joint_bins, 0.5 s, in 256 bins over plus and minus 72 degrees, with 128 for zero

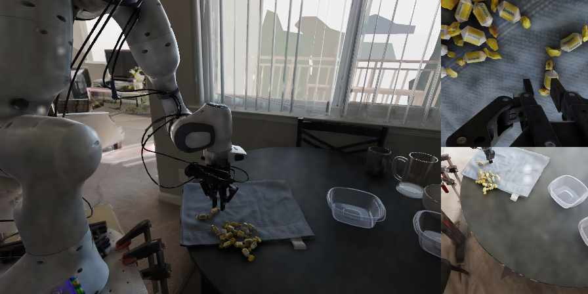R joints 41 21 -25 -146 30 163 -38, 437 71 43, 1 -2 -100, -45 89 -2, 27. Camera 55 -508 557, 51 76 -40, 83 -55 0

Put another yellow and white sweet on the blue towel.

128 125 108 123 134 128 174 77
